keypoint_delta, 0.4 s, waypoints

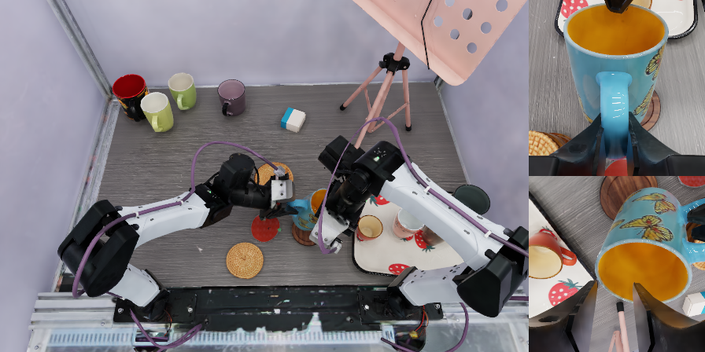R 151 775 359, -23 97 -4, -85 -18 50, 34. L 56 816 383, 94 35 0, -4 12 -99, 16. Camera 951, -2 86 50, 100 2 0

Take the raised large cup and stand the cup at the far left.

R499505501508499492501500497 L502495501502492516501495485
